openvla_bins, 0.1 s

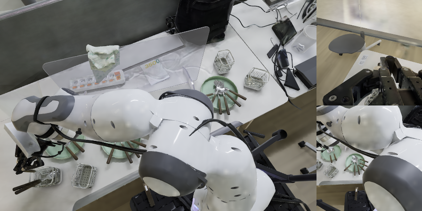R -493 226 710, -61 78 14, -73 -62 28, 14. Camera 1039, 0 -38 -92

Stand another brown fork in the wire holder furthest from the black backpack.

127 129 128 128 128 129 0
